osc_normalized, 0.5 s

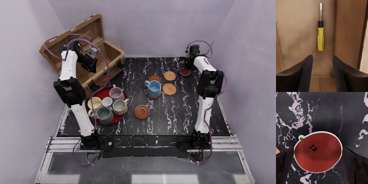R 567 -350 45, 55 -4 -84, -5 -100 2, 87. L 472 358 171, 38 -36 -86, -65 -76 4, 34. Camera -125 23 852, 51 2 -86, 0 -100 -3

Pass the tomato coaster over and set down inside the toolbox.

[-0.208, 0.602, 0.865, -0.265, -0.576, 0.446, -0.79, -0.041, -0.216, 0.534, -0.104, -0.450, -0.144, 0.24]
